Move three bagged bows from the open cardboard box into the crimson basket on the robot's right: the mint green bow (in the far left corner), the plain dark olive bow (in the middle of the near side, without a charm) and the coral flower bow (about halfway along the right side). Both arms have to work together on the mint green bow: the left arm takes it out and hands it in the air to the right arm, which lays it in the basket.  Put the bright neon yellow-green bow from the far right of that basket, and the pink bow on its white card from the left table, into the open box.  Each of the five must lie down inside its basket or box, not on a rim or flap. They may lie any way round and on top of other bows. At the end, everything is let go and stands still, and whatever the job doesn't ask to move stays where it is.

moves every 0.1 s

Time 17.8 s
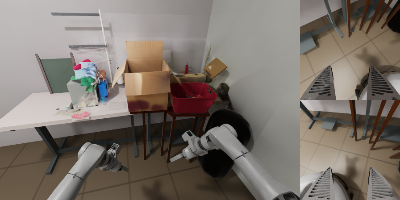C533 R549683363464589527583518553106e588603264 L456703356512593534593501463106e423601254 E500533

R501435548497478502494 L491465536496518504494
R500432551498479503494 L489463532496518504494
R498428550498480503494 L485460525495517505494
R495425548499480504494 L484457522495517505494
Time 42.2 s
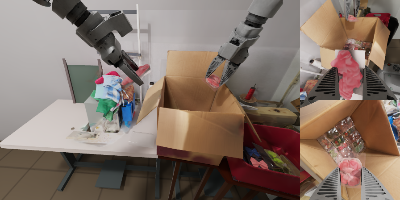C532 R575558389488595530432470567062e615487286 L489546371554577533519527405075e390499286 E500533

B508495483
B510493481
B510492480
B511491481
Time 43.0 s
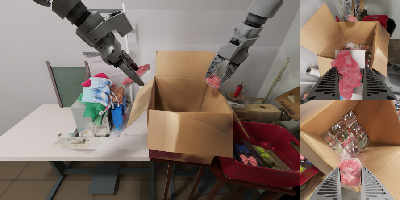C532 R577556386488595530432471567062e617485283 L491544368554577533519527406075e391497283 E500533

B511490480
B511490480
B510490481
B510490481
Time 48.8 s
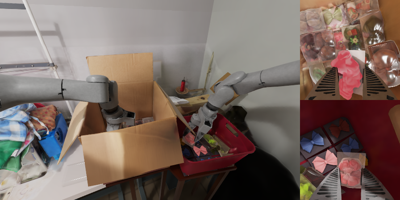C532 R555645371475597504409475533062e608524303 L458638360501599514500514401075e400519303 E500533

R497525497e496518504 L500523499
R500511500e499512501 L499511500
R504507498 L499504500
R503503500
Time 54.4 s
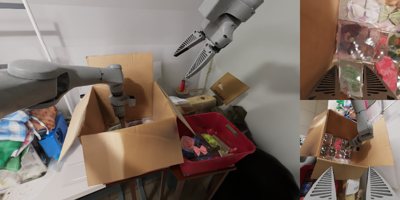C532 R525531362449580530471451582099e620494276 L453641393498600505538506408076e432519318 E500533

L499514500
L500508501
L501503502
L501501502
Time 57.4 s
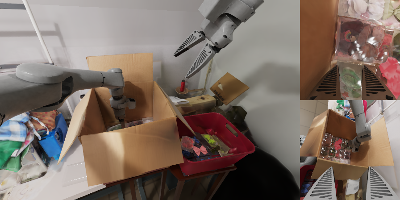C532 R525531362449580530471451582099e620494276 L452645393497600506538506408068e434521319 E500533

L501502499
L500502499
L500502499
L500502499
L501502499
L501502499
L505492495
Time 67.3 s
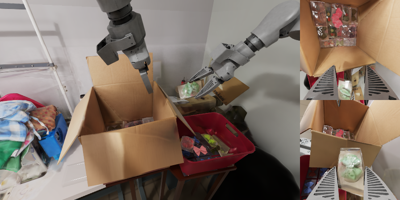C532 R549566376444580523484463591080e625512277 L492550363524587543474463589086e419457269 E500533

R546550498494502501500 L468496496499497502500
R546555496495502500500 L468496497499497503500
R542557493495501500500 L468497497499497503500
R539557492494501501500 L468498496499497503500
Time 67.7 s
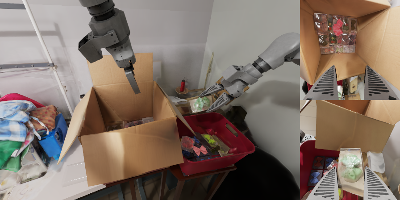C532 R566586376444581519486468594080e626521275 L479549361519589542471464589086e414457264 E500533

R531558488493501501500 L468498497500497502500
R524559484493501500500 L468497497500497502500e491499483
R513558480492501501500 L468497496499497503500e494497482
R506559477492500501500 L471492498500498503500
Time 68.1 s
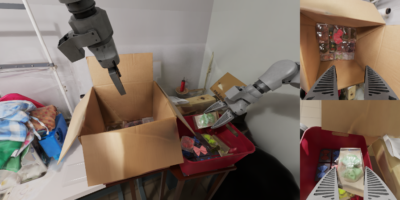C532 R574609370443582512487477596080e626527276 L466549359514590541469465588086e410458259 E500533

R495559472491500502500 L469495497500498502500
R487559468490500503500 L468497496499497502500
R482559465490499503500 L469497496499497502500e496499484
R480560463490499503500 L469497497500497503500e498497483
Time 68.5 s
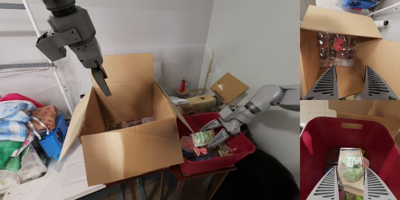C532 R571628360441581503487487598080e626532278 L454550357509592539466466588086e407458254 E500533

R481557467491499502500 L476493499501498503500
R484554470491499502500 L479495498
R491538482495500501500 L484497499500499501500
R497526492 L492497500e503496493
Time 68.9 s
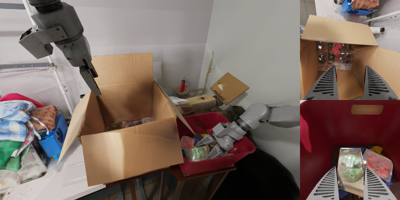C532 R565649349439579495487497599080e623538282 L445548355506592539465465587086e405459250 E500533

R500511499 L496498501e506495495
R500504500 L501496501
L502498501
R499499501 L501499501
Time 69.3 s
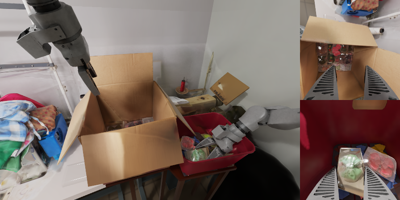C532 R565651349439579494487497599080e623539282 L444548356505592540465465587086e406458248 E500533

R499498502
R499499502
R500499502
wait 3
R500500500500500500520
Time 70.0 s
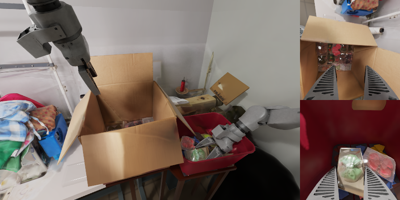C532 R565651349439579495487497599080e623539282 L445548356506592540465465587086e406457248 E500533

R500500500499500500520
R500500500499500500513
hold
hold
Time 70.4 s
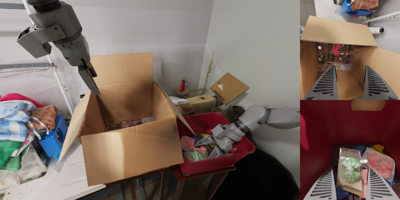C532 R565651349439579494487497599098e623539283 L445548356506592540465465587086e406457248 E500533

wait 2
R505490500
R509480501
R514475513499507499500
R517477521496513497500
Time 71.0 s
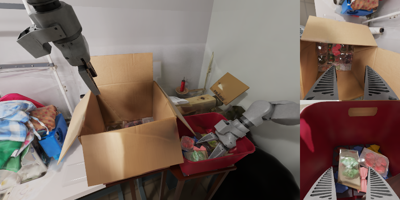C532 R568644351440580496493500600098e624536281 L445548356506592540465465587086e406457248 E500533

R517481530494518496500
R516485534492522495500
R515490532491523494500
R514491529492522494500
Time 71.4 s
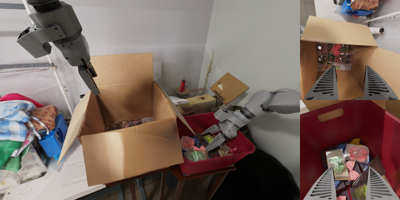C532 R574639364445584504523511597098e623532283 L445548356506592540465465587086e406457248 E500533

R514494524492522493495
R514496519492522493495
R514498513492522492494
R514500509492522491494
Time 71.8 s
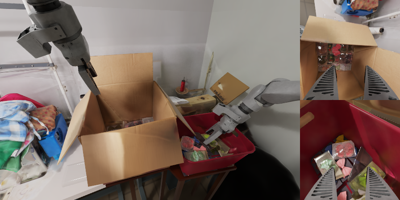C532 R580638370457590510554517582091e622528286 L445548356506592540465465587086e406457248 E500533

R513501506492522491495
R514502504492521491494
R514502503492521492494e492501513
R515503503492522491494e490504516
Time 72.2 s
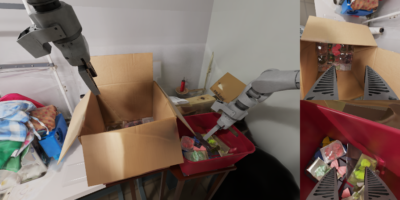C532 R584638374470595512579517559082e619526291 L445548356506592540465465587086e406457248 E500533

R517509498490522491494
R516509498490521491494
R516507500491521491494
R516507500491521491494
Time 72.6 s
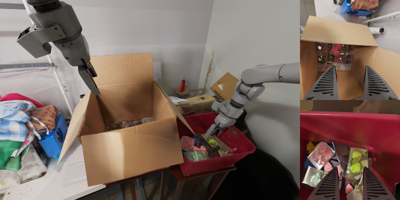C532 R590640374485599507595513529072e613528298 L445548356506592540465465587086e406457248 E500533

R511514500494514494494
R505521499496506497494
R501515498498502499494
R499506500500501499494
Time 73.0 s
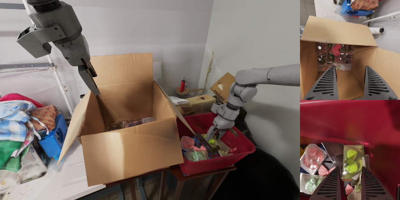C532 R592646374489599503598510520062e609531303 L445548356506592540465465587086e406457248 E500533

R500501502500500499494
R500500501500500500494
hold
hold
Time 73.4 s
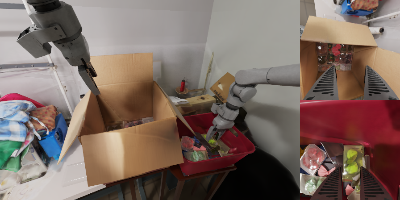C532 R592646374490599504598509520056e609531303 L445548356506592540465465587086e406457248 E500533

hold
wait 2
R499504500
R497508500501501500500
R496511500
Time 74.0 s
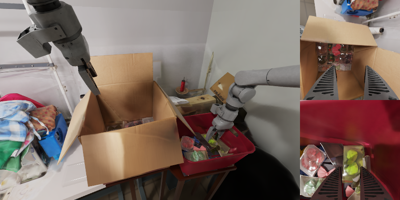C532 R591648374490599504598509519056e609532303 L445548356506592540465465587086e406457248 E500533

R497512499
R498509500
R499506500
R499503501
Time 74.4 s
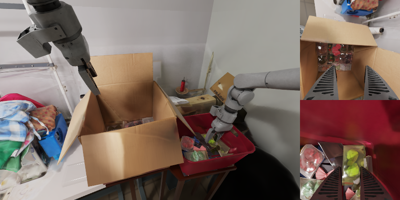C532 R591650374490599505598509519056e609533303 L445548356506592540465465587086e406457248 E500533

R499502501e498496502
R499501501
R499498503
R499499502
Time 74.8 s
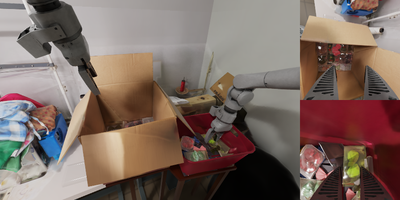C532 R590651374490599505598509519056e608532303 L445548356506592540465465587086e406457248 E500533

hold
hold
R501501499
R500502499
R499503499
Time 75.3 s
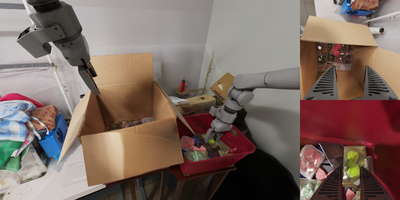C532 R590651374490599505598509519056e608532303 L445548356506592540465465587086e406457248 E500533

R500504499
R501505498
R501505497
R501505497
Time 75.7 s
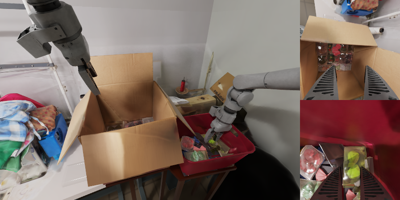C532 R590651374489599505598509519056e608532303 L445548356506592540465464587086e406457248 E500533

R501505497
R501506497e497498504
R501506497e496498504
R500500500
